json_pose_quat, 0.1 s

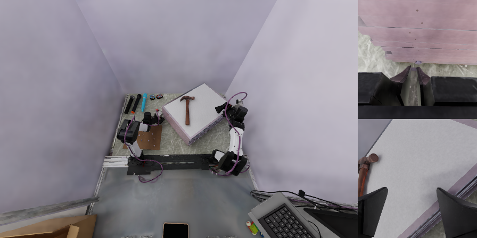R 341 -351 252, 93 15 -33, -4 -85 -52, 87. L 378 131 45, 57 -74 -34, -79 -61 -1, 10. Camera -170 18 977, 51 -3 -86, -2 -100 3
{"right": {"position": [0.341, -0.351, 0.252], "rotation": [0.212, -0.796, 0.169, -0.541], "gripper": 0.087}, "left": {"position": [0.378, 0.131, 0.045], "rotation": [0.251, 0.734, -0.363, 0.515], "gripper": 0.010}}

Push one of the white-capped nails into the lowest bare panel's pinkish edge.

{"right": {"position": [0.342, -0.351, 0.252], "rotation": [0.212, -0.796, 0.168, -0.541]}, "left": {"position": [0.380, 0.130, 0.047], "rotation": [0.250, 0.732, -0.364, 0.519], "gripper": 0.003}}
